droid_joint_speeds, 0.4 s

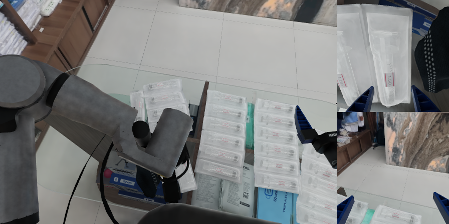R joints 10 -40 -29 -137 119 -49 83, 439 -312 213, 93 27 -26, 28 -96 3, 102. L joints -105 46 -94 -123 -94 -70 -34, 275 55 37, 8 4 -100, -40 92 0, 46. Camera 130 20 730, 41 7 -91, 18 -98 0

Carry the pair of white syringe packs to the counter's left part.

[0.00, 0.00, 0.00, 0.00, 0.00, 0.00, 0.00, 0.00, 0.06, -0.05, -0.05, 0.03, -0.09, 0.04, -0.03, 0.56]
